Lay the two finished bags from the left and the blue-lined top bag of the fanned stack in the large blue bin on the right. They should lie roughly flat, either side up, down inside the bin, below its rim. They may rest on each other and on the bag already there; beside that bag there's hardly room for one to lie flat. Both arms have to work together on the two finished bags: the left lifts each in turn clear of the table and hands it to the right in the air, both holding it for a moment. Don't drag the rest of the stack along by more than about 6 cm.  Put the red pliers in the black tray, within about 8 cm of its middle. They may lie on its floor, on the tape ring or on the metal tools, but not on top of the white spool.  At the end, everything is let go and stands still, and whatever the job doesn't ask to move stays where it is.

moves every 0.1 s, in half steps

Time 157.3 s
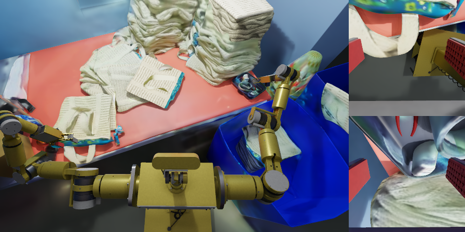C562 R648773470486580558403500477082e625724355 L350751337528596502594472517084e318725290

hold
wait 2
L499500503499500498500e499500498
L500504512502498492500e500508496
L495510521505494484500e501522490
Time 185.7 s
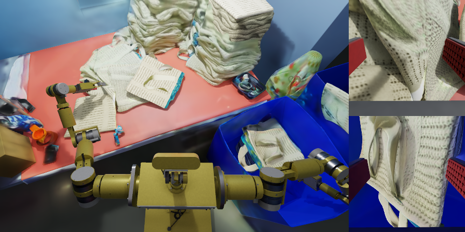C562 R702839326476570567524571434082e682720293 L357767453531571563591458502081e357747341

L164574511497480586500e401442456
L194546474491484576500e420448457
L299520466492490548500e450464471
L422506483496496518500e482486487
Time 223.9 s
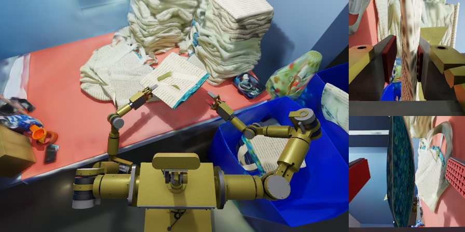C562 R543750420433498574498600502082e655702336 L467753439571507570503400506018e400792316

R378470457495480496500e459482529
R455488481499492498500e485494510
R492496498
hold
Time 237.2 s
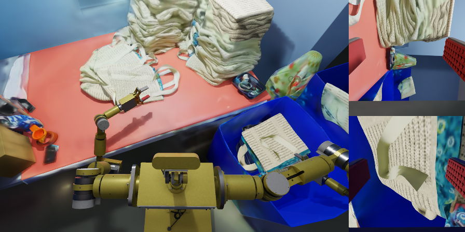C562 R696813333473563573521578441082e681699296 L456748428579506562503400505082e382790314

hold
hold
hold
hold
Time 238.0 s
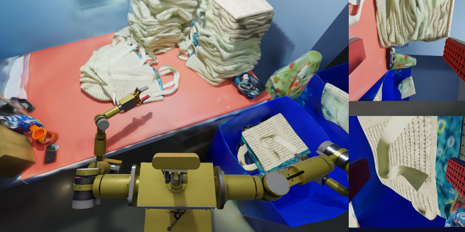C562 R696813333473563573521578441082e681699296 L456748428579506562503400506082e382790314

hold
hold
hold
hold
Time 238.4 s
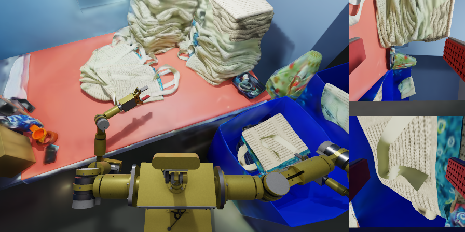C562 R696813333473563573521578441082e681699296 L456748428579506562503400506082e382790314

done
